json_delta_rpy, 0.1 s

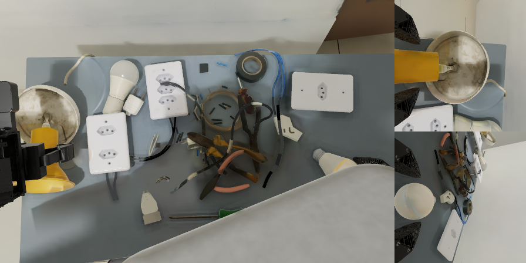R 262 -263 30, 77 54 -34, 57 -82 0, 75. L 382 296 49, 37 -3 -93, -8 -100 0, 73. Camera 145 34 908, 26 -4 -96, -14 -99 0

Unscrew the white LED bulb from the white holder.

{"right": {"position": {"x": -0.4, "y": 0.3, "z": 0.1}, "grip": 0.83}, "left": {"position": {"x": 0.0, "y": -0.3, "z": 0.2}, "grip": 0.82}}
